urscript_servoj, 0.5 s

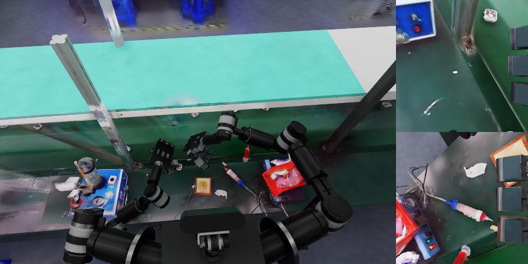R joints -9 80 18 -71 59 77 15, 375 -35 266, -45 -65 -61, -80 -1 60, 41, tips -112 -65 131, -108 -112 135, -84 -130 132, -60 -148 125. L joints 69 83 -41 -106 39 78 -22, 434 203 166, -20 43 -88, 92 39 -2, 70, tips -111 57 137, -127 135 136, -102 155 136, -78 174 128. Camera -154 39 1380, 55 -3 -84, -8 -100 -1
servoj([-0.1575, 1.4011, 0.3095, -1.2435, 1.0266, 1.3521, 0.2703]) # right
rq_move(163) # right
set_thumb([-0.112, -0.065, 0.131]) # right
set_index([-0.108, -0.112, 0.135]) # right
set_middle([-0.084, -0.130, 0.132]) # right
set_ring([-0.060, -0.148, 0.125]) # right
servoj([1.2126, 1.4410, -0.7148, -1.8528, 0.6768, 1.3636, -0.3759]) # left
rq_move(99) # left
set_thumb([-0.111, 0.057, 0.137]) # left
set_index([-0.127, 0.135, 0.136]) # left
set_middle([-0.102, 0.155, 0.136]) # left
set_ring([-0.078, 0.174, 0.128]) # left

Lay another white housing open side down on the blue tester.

rq_move(165) # right
set_index([-0.108, -0.111, 0.134]) # right
set_middle([-0.084, -0.129, 0.132]) # right
set_ring([-0.060, -0.147, 0.125]) # right
servoj([1.1845, 1.4472, -0.5923, -1.3827, 0.7927, 0.9569, -0.6191]) # left
rq_move(101) # left
set_thumb([-0.111, 0.058, 0.136]) # left
set_ring([-0.078, 0.173, 0.128]) # left
